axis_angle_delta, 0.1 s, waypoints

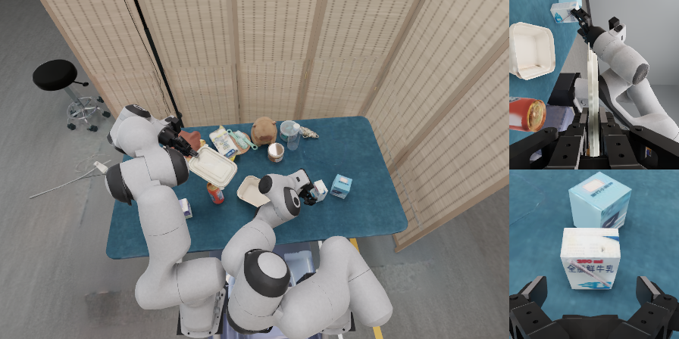R 402 -223 104, 24 -66 -71, -94 -34 0, 85. L 503 278 269, -51 -83 -21, -11 -17 98, 8. Camera -99 38 1171, 50 -1 -87, -2 -100 0

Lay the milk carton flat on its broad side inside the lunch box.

right position: 0.0 -0.1 -0.1; rotation: 0.47 0.83 -0.31 0.3; gripper: 8.5
left position: 0.0 0.0 0.1; rotation: -0.80 0.36 0.48 0.2; gripper: 0.0
